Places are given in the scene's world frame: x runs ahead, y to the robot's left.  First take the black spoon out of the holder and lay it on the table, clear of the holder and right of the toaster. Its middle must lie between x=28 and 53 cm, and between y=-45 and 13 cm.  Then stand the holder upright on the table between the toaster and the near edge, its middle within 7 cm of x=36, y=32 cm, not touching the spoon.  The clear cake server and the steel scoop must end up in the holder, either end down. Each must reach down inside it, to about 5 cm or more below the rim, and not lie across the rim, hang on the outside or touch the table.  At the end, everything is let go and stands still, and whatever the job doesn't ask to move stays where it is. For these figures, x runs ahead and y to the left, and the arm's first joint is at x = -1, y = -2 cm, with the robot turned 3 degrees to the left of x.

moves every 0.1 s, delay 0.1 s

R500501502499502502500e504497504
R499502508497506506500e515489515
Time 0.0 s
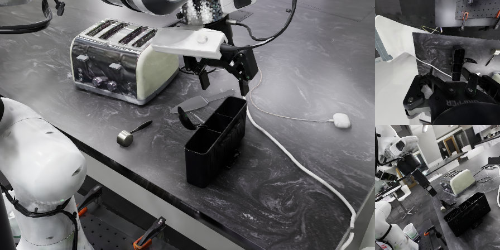C537 R520616429524597503418519554087e411542353

R497505517494513513500e530480533
R494508531490520520500e548471553
R491511546486525525500e565468573
R487516560482526527500e577471589
R483522568480526528500e581480597
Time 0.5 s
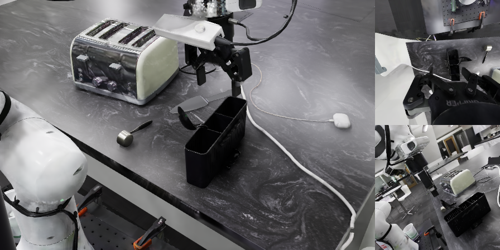C537 R516619436507600493427510567087e420537363

R480524568479523526500e578491596
R481522560481519523500e567500585
R486515544485514517500e550505564
R493505527491509511500e531506540
R498497513495506506500
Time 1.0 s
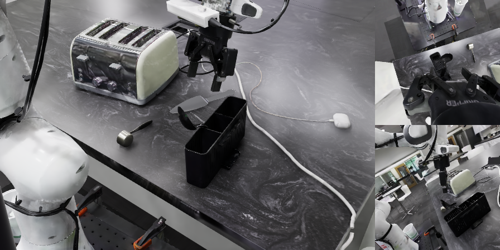C537 R507629456477594474442508581087e441532390

R499491505498504503500
R498489502499503502500
R497491501499503502500
R496492500499503502500
R497495500
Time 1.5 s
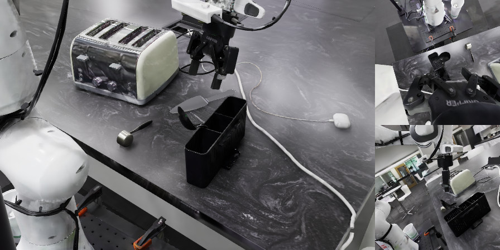C537 R507629458474592472444509582087e445533395

R498497500
hold
hold
hold
hold
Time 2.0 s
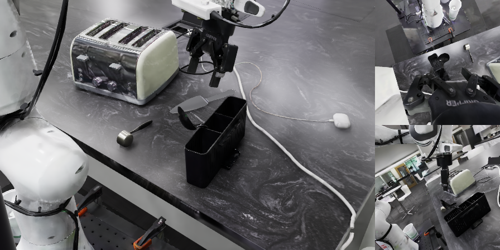C537 R507627458472592472445509583087e445533395

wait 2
R496514496
R491528492500501500500
R486540488500502500500
R488538490
R487541489502501498500
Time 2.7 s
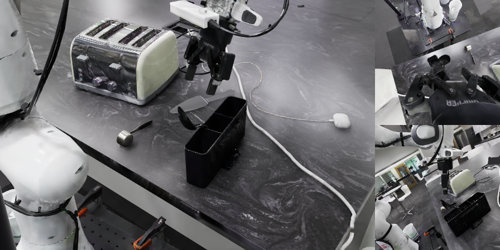C537 R505633456470591470446509584087e445533395

R487542488503501498500
R488540489503501497500
R488535489503500497500
R489531491503500497500
R491523493503500497500
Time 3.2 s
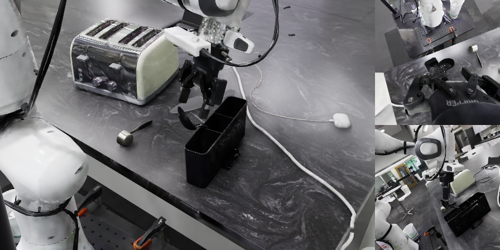C537 R501646452469590470447510584087e445533395

R493518494503500497500
R495513496503500497500
R496510497503500497500
R497507498503500497500
R498505499503500497500
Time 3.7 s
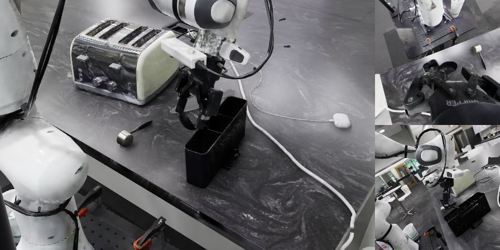C537 R499651451469590470447510584087e445533395

R499504499503499497500
R499504499503499497500
R498503498503499498460
R497501498502499499460
R498499498501499499460
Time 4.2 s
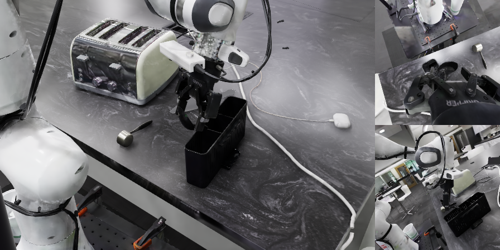C537 R499653451471591472447509585080e444533394

R499498499501499500460
R500499500500499500460
R501500501500499500460
R501501501500499500460
R501501501500499500460
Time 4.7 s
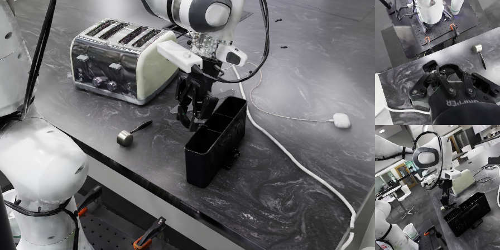C537 R498652450472592473447509585055e443533393

R501501501500499500460
hold
hold
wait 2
R499488500
R498476499
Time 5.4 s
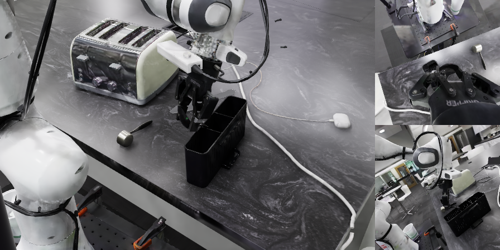C537 R498652451472592473447508584055e443533392

R496453498
R494433496
R493418495
R492412494
R493435494
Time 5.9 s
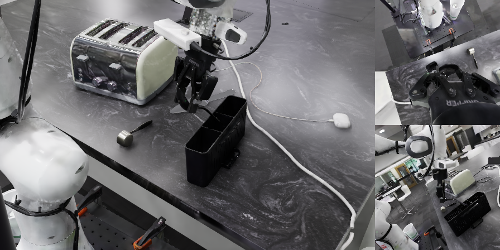C537 R497636451472593474446507584055e438532387

R495461495498502501490
R496483495497502502490
R497494495496502502490
R498496496496502502490
R498496496496502502490
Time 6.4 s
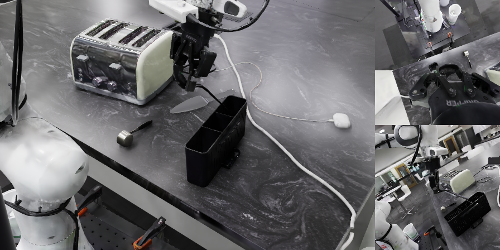C537 R496624450473593475446507584055e434532383

R499495498497502502490
R501496499497502501490
R502497500
R502499501
hold
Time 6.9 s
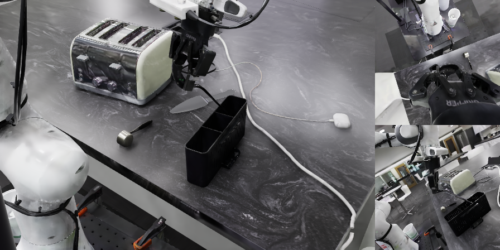C537 R496623450471592473447508584055e435532384

hold
hold
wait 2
R512505494506494496490
R524510489511488493490
R535516485516483491490
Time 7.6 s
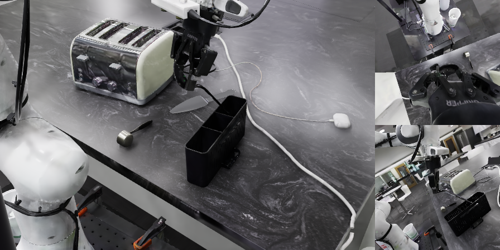C537 R497624450473592472446509584055e435532384

R538520480519480490490
R537523477520479490490
R536523477521478489490
R535523478521477489490
R534522480521477488490
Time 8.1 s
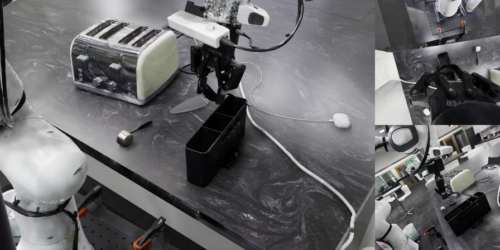C537 R514629444487598486429501571055e433532378

R533522481521477488490
R533521481521477488490
R533522481521477488490
R533523483521477488490
R528530488520480489490
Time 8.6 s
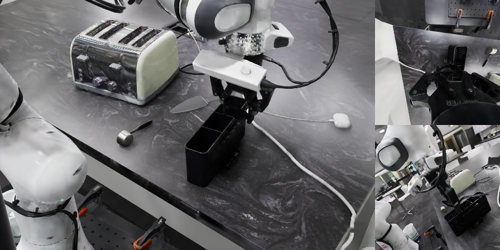C537 R529637436500600506413497550055e432533372

R523536492518482490490
R519538496516485492490
R513544499511489494490
R509548501508493495490
R506552502505495495490
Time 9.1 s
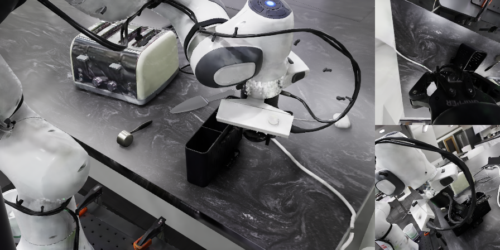C537 R538649432505597525406496533055e438533371

R504543502503496496490
R503543499502498496490
R504544498501499496490
R503547497501499496490
R503549495500499496490
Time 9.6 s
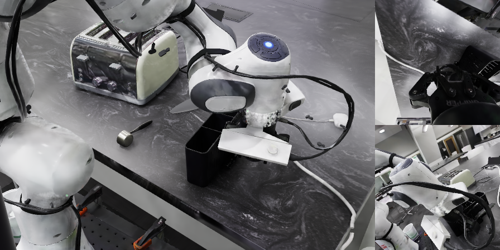C537 R538664434505596529405496530055e447533381

R504548493499499496490
R506540490498499496490
R509532489497499496490
R511523490497500495490
R510517491498500495490
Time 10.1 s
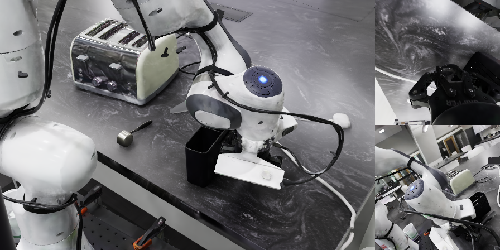C537 R537679434504595530404495529055e454536397

R508512493498500495490
R507509492499500496490
R507506492499500496490
R506504492499500496490
R506503492499500496490
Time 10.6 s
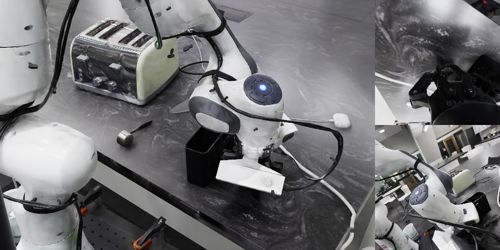C537 R538683435504595529404495529055e457538403

R505501492499500496490
R505501491499500496527
R505501491499500496527
R505501491499500496527
R504501492499500497521
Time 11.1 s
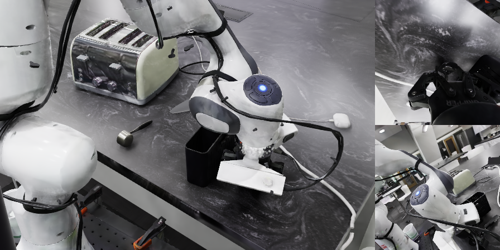C537 R538683434505596529404497529065e457538404

R501501493499500498512
R499501496
R497501498
R497500499
R497500500
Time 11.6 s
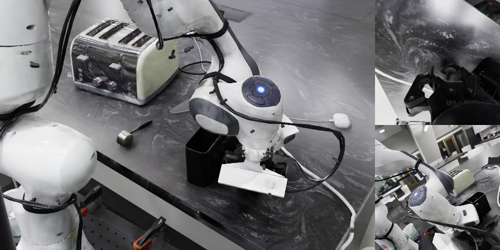C537 R540684433508596528404499529081e457538404

R498499500
R498499500
R499498501
R499498501
R498480497
R497461493
R493445495
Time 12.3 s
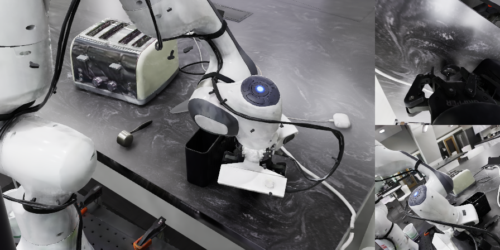C537 R539683431507596526404500527081e456537401

R486434501504502500500
R477434513506503501464
R470437521506503502464
R465442527505502503466
R465446528502502503476
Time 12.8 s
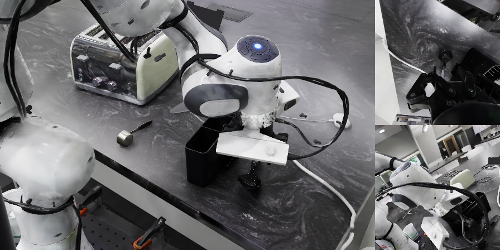C537 R537661434510596528404502527065e445533377

R473465518500502504485
R481482506499502504495
R488497496498503504500
R491504492497503504500
R492505492497502504500
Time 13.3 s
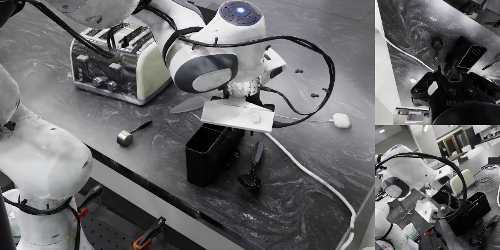C537 R531649442511594531404502527045e435534367

R493504493497502504500
R495503495498501504500
R497501497
hold
R501499499
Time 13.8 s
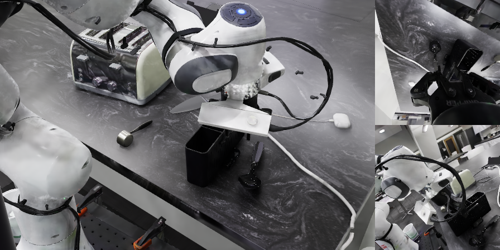C537 R529651440508595529404499529046e435534367

R502498500
R503498500
R503499500
R503499500
hold
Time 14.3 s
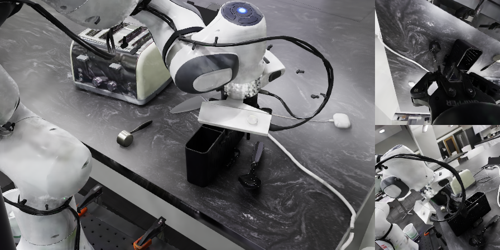C537 R529650440507595529404499529046e435534367

hold
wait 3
R499500504499500500500e501499503
R496497512497501502500e502498508
R491493524493504504500e503497516
R485489537490506506500e504496525
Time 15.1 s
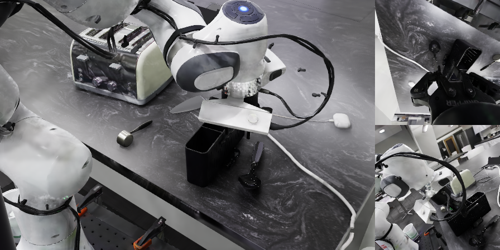C537 R529649441506596528404498529046e435534368

R480488548486508506500e506495534
R475489552484510506500e507495539
R473491552482511505500e508496542
R473494546483511504500e508497540
R477496538485510502500e508498535
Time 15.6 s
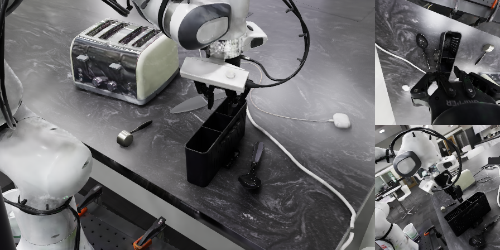C537 R518643458501599512408496538046e435532376

R486499525489508501500e506499527
R494502513493506501500e505500519
R500503505496504501500
R502504501498503500500
R502504500
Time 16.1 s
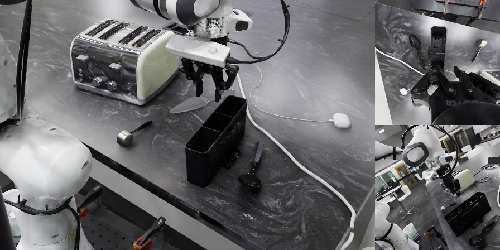C537 R513642466500600501411499545046e437532383

R500504501
R500504502
R499503502
R500503502
R501501501
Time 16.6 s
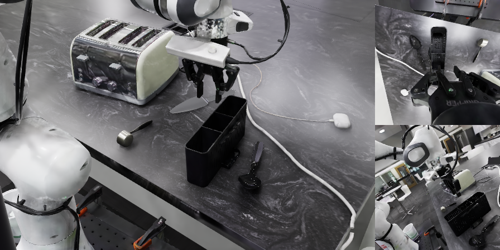C537 R513643466500600500411500546046e437532384

hold
hold
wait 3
R500515501
R500530501
R500542501
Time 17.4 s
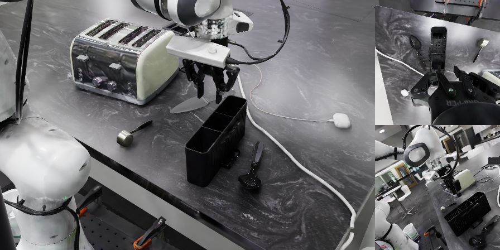C537 R513644466500600500411500546046e438532385

R499549500
R499549500
R498540499
R498531499
R498521499
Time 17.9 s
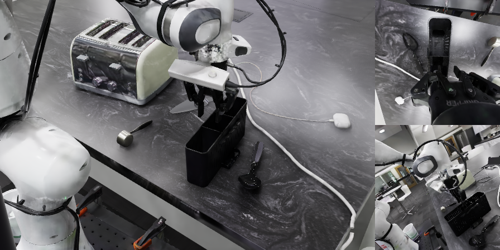C537 R513659466500600498411501546046e443533392

R498514500
R498510500
R497507499
R497506499
R497504499
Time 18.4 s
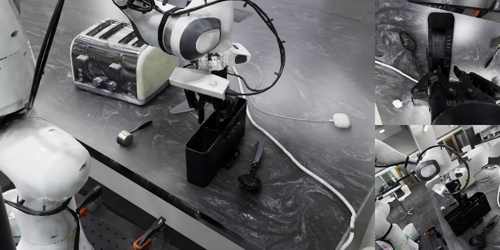C537 R514663466500600498411501546046e445533395

R497503499502500500460
R497503499502500500460
R497503499502500500460
R497503499502500500466
R497502499502500501475
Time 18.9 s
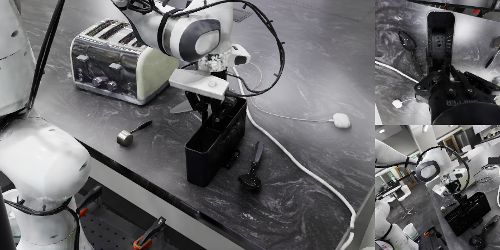C537 R514664466500600498411501546020e445533395

R498500499502500501484
R499498499501499500493
R499498499
R499498499
R499498499
